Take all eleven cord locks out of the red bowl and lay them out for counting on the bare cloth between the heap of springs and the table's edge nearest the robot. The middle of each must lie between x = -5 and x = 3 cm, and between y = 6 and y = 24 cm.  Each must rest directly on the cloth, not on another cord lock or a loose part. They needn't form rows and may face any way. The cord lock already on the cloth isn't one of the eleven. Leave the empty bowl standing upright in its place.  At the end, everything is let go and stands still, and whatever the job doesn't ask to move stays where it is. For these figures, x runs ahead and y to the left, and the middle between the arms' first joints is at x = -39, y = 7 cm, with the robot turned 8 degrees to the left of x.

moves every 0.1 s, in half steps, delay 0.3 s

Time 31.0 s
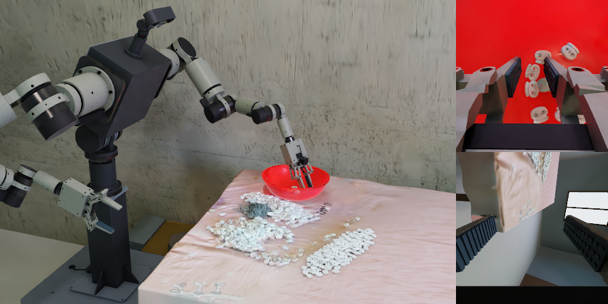C521 R424685585588537470535407488077e309628573 L577713703534587464420506440028e503649777

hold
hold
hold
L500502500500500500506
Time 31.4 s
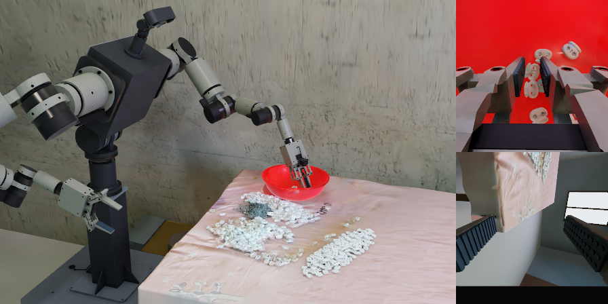C521 R424685585588537470535407488077e309628573 L576714703534587464420506440018e503649777

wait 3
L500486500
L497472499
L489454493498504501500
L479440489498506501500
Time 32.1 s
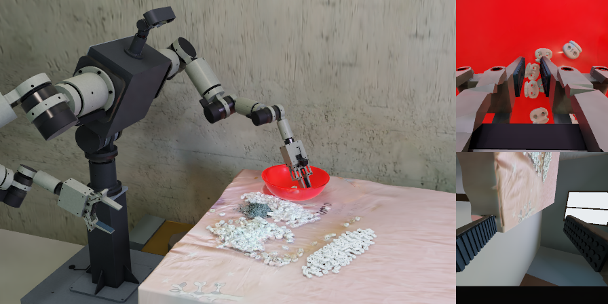C521 R424685585588537470535407488077e309628573 L576714703534587464420506440018e503649777

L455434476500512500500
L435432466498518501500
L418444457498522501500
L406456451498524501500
